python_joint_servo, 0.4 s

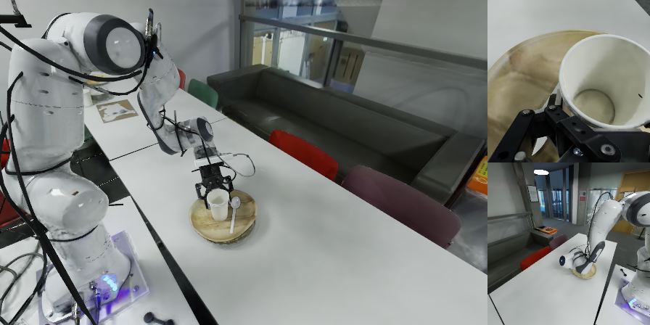R joints 26 22 -7 -134 -41 117 -24, 397 -15 76, -20 -74 -64, -97 26 0, 73. Camera 100 -527 747, 49 62 -62, 80 -61 2
arm.servo_j([0.456, 0.389, -0.124, -2.333, -0.721, 2.039, -0.411])
arm.gripper.move(0.073)

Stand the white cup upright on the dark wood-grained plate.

arm.servo_j([0.450, 0.381, -0.121, -2.334, -0.716, 2.038, -0.423])
arm.gripper.move(0.087)
